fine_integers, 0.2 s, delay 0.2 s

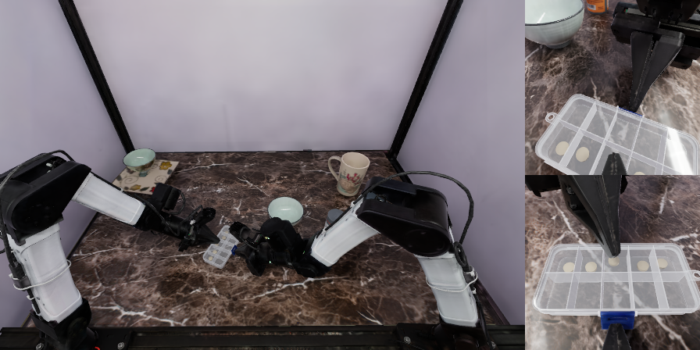R 232 71 14, 36 78 -51, 91 -42 0, 0. L 261 141 35, -4 -87 -49, -100 2 4, 0. Camera -176 -1 655, 76 0 -65, 0 -100 -1
23199,7072,1373,-19775,-12541,-11272,0,26055,14135,3458,15613,-15607,8804,0

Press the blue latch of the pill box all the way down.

23189,7427,312,-20068,-12832,-10813,0,25651,14814,1419,16424,-15657,8153,0
